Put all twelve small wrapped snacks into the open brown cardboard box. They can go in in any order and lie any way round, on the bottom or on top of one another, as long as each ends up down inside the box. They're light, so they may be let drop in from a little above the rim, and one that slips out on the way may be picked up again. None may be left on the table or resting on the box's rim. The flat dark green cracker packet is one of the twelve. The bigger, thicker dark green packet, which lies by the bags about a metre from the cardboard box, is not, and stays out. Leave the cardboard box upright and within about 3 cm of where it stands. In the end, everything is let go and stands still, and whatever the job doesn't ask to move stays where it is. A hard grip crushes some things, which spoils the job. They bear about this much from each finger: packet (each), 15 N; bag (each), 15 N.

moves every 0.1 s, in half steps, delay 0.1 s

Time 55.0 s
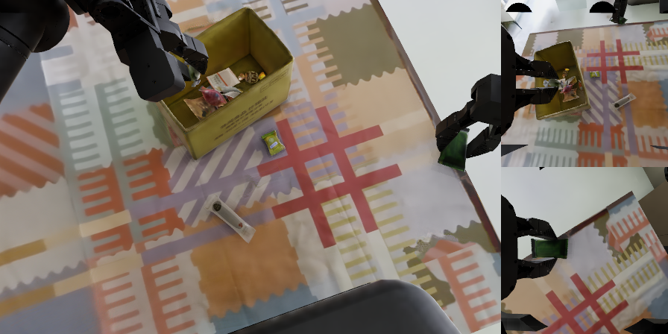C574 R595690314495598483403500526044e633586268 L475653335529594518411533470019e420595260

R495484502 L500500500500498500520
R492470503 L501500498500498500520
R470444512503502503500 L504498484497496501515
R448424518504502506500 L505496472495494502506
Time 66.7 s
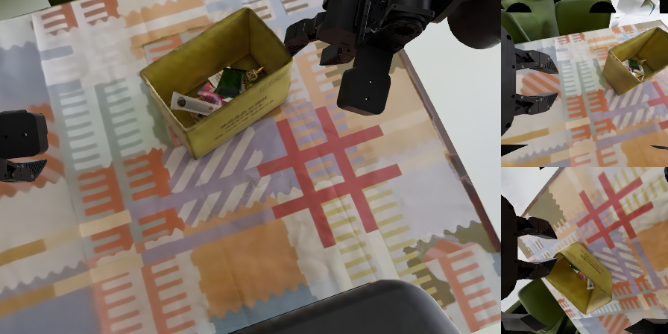C574 R521651342476593528405471514047e617591289 L414656304501593537508537408046e382598202

hold
hold
hold
hold
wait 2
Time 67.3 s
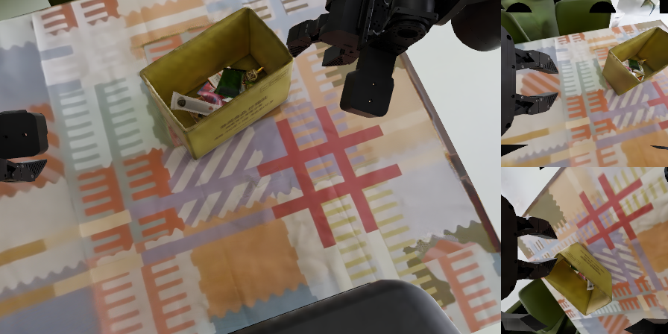C574 R522651341476593529405471514047e618590288 L414656304501593537508537408046e382598202

hold
hold
hold
hold
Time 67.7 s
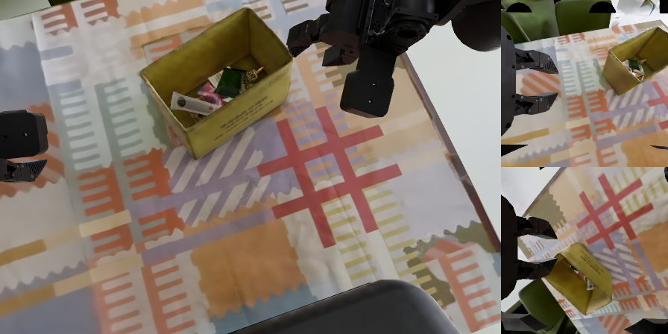C574 R522651341476593529405471514047e618590288 L414656304501593537508537408046e382598202

hold
hold
hold
hold
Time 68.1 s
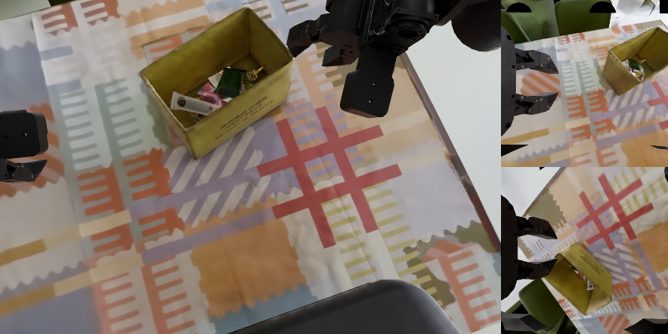C574 R522651341476593529405471514047e618590288 L414656304501593537508537408046e382598202

hold
hold
hold
hold
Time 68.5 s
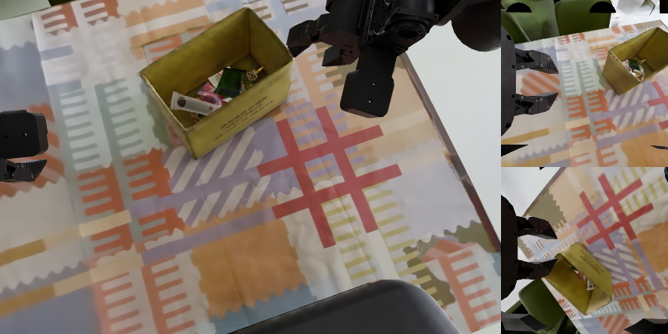C574 R522651341476593529405471514047e618590288 L414656304501593537508537408046e382598202

done
